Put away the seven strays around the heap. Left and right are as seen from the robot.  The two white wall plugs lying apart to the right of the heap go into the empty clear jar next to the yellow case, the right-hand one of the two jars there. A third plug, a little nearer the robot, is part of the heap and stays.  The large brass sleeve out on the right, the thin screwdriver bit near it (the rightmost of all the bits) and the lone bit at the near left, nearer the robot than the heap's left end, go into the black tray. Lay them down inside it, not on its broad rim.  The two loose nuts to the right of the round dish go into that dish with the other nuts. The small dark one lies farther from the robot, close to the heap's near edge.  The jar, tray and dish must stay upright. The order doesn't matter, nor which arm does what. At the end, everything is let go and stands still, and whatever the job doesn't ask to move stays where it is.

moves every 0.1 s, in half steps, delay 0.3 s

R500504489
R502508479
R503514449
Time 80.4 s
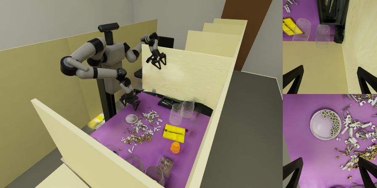C535 R481658438501600499583498444089e406571422 L543608503550582471554497584089e508584601

R502520425
R500530400e499492501
R500536388501500504500e504498499
R503534380
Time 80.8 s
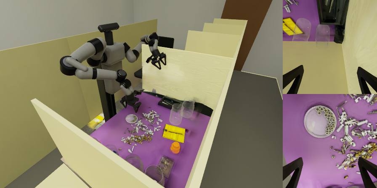C535 R483660429502600498583497445089e405571422 L543608503550582471554497584089e508584601

R510530387
R509530404
R499536422
R503526452
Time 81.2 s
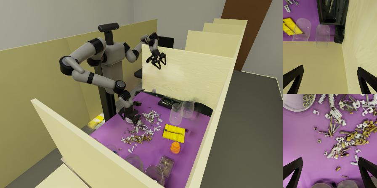C535 R483665404501600498583498444089e406572421 L543608503550582471554497584089e508584601

R506516472
R503510492
R506506503
hold
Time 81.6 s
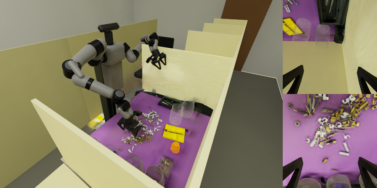C535 R482670391500600498582499443089e408575420 L543608503550582471554497584089e508584601

hold
R504504496501494501460
R506506492503490500460
R510510479501478499460
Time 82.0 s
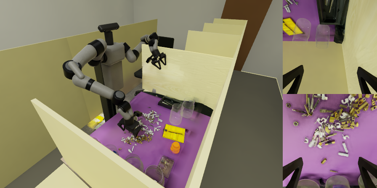C535 R483670392500600499583499444089e409576420 L543608503550582471554497584089e508584601

R513514470500466500470
R516518462500460500486
R520520463500456500500
R516530473500466500500
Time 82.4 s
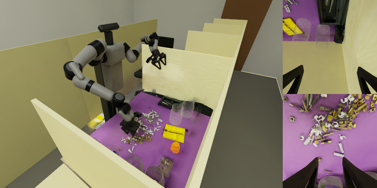C535 R485671387500600499590499457028e411578419 L543608503550582471554497584089e508584601

R510540487501480499500
R507540501503490500500
R503534503
R506518503
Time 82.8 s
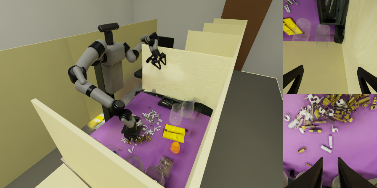C535 R487675380500600499598499479024e415584419 L543608503550582471554497584089e508584601

R504506501
hold
hold
hold
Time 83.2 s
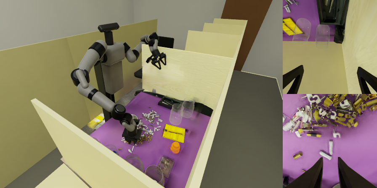C535 R488680381500600500598500480024e417587419 L543608503550582471554497584089e508584601

R503512500
R501524501
R499542504
R500552506
R500546506
R501536507
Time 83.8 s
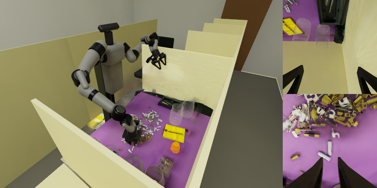C535 R488683380500600499598500480024e418589419 L543608503550582471554497584089e508584601

R504522504
R503514500
R501508501500500497477
R501504501500500497477
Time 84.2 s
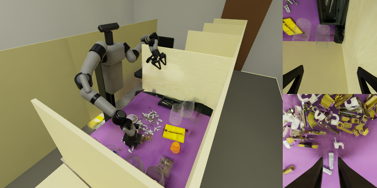C535 R488690380500600500598500480024e420593419 L543608503550582471554497584089e508584601

R499502501500500500489
hold
hold
hold
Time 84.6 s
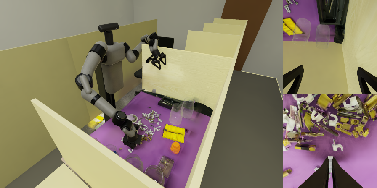C535 R488691380501600499598499480005e421594419 L543608503550582471554497584089e508584601

R499492501
R499480501
R501454501
R493438499
R497440491
R497456491
R496482501
